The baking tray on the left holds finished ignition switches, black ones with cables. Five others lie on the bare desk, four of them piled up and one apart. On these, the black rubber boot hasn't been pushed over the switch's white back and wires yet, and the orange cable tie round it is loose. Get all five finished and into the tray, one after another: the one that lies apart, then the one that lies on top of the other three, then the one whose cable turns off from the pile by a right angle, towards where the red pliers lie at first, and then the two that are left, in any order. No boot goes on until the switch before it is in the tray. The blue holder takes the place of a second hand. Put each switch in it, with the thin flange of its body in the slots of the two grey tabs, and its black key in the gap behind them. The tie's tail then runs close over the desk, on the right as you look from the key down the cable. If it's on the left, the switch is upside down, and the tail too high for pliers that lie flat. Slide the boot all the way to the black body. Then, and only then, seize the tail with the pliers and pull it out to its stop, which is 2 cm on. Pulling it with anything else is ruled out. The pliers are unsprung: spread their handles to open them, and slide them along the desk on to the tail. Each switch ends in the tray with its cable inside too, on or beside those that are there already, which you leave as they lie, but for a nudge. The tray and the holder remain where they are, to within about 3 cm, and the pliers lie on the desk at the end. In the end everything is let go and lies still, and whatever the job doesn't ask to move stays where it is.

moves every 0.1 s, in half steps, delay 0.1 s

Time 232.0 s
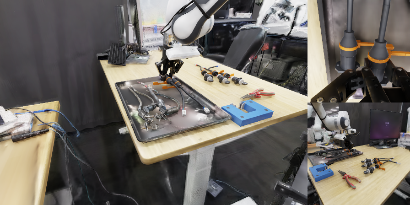C528 R517572447490598519408498461029e601455364

R501512502
hold
R504494500
R506496498
R505496496
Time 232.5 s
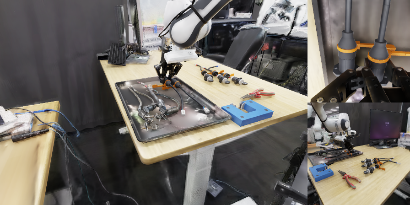C528 R516575448492598519408499462029e600457364

R504498494
R504498494
R502498495
R502498495
R502498495
R502498495
R502498495
R502498495
R503498497
R503498497
R503498497
R503498497
R503498497
hold
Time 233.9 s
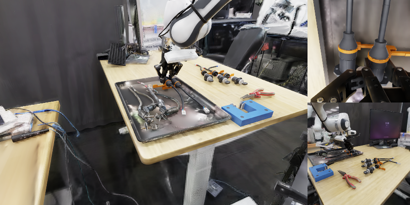C528 R517575448492598519408500462029e600457364

R500504500
R500512500
R501518502
R499518503
R498514505
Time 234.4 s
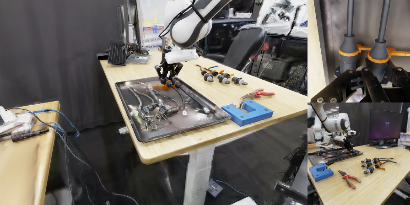C528 R517575447493598518408500462029e600457364

R496514506
R496514506
R496514506
R496514506
R496514506
R496514506
R496514506
R497508503
R499504503
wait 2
R499504503501500502514
R499504503501500502511
R499504503501500502511
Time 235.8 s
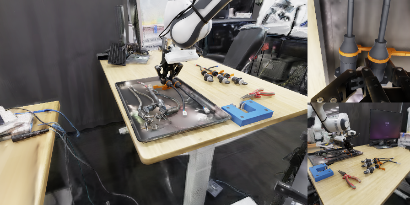C528 R518576447493598518408500462032e600457364

hold
R498496501
R498494501
R500492500
R500494500
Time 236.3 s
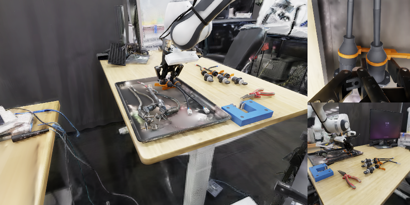C528 R517577447492598519408500462040e600457364

R500494500
R500494500
R500494500
R502472495
R505450490
R507428485
R512416476
R537406479493502498500
R557400487489504498500
